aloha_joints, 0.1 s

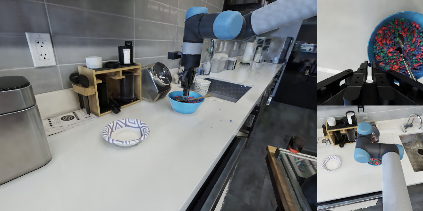R joints -210 -85 106 -110 -90 -27, 500 -139 270, 0 1 -100, -7 -100 -1, 7. Camera 363 477 476, 36 -84 -41, -91 -41 5
[-3.674, -1.484, 1.845, -1.925, -1.569, -0.464, 0.08]

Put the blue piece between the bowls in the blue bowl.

[-3.675, -1.486, 1.843, -1.924, -1.569, -0.465, 0.00]
